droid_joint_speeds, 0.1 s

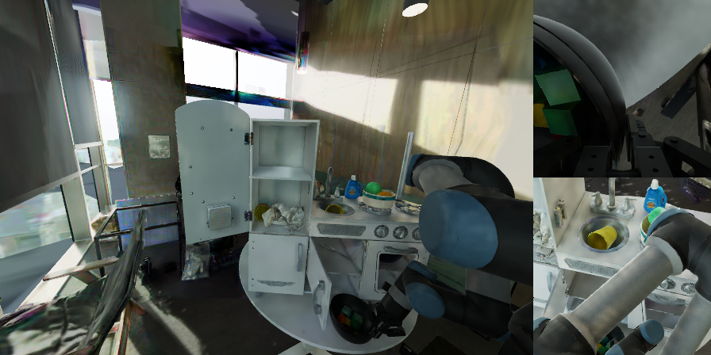R joints -239 -5 126 -198 -70 1, 319 -113 79, 18 36 -91, -86 -39 -32, 8. Camera 47 489 765, 87 -44 -22, -45 -89 3

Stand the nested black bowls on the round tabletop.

[0.00, 0.13, -0.12, -0.01, 0.00, 0.00, 1.00]
